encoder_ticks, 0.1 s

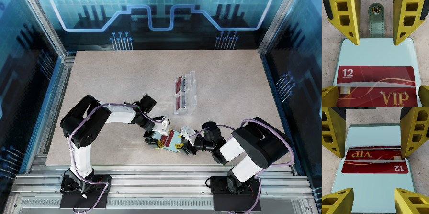R joints 31 91 6 49 -32 -22, 191 -83 24, 30 81 -50, 94 -34 1, 41. L joints -39 111 55 -13 43 61, 213 -18 21, -24 -69 -69, -94 34 -1, 85. Camera -169 -12 933, 51 1 -86, 1 -100 -1
2404,3083,2111,2610,1688,1792,41,1600,3306,2673,1899,2539,2745,85

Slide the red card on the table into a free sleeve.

2406,3069,2116,2574,1695,1791,42,1600,3303,2674,1879,2520,2753,81
